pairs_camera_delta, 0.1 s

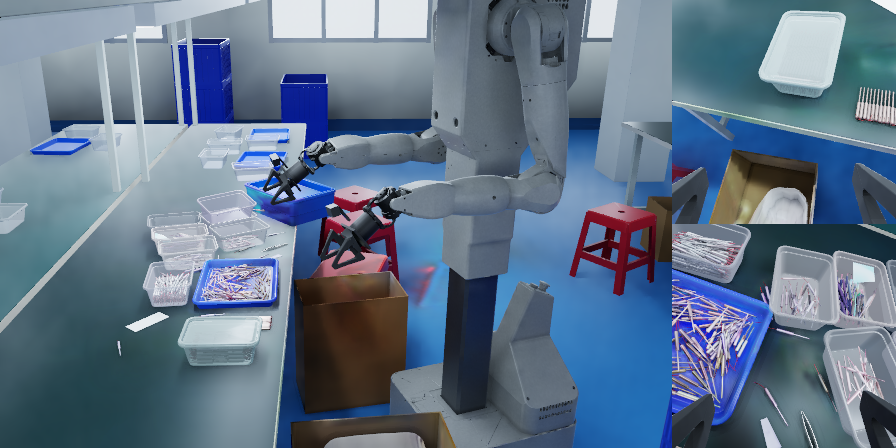R -215 -95 2136, -78 63 4, -35 -48 80, 89. L -14 90 1629, -72 69 -11, -30 -16 94, 89. Base. Camera 872, 0 -94 -34

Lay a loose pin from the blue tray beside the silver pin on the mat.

L: position x=+0 y=+0 z=+0 | base forward=+10 left=+0 turn_left=+0.0
